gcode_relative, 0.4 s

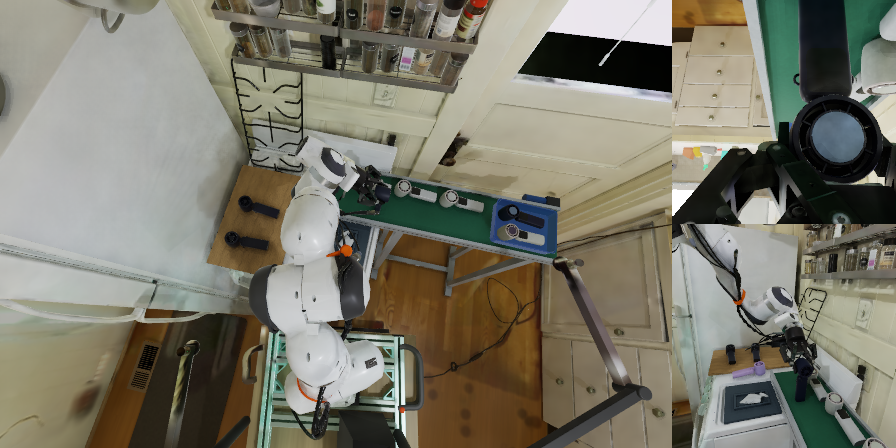R 558 -134 201, -14 -78 -61, 99 -17 -1, 56. Camera 132 -7 1152, 31 3 -95, 6 -100 -1

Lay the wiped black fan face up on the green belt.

G91 G1 X-5.4 Y-38.2 Z24.2 A12.8 B-2.1 C-0.2 S15.6
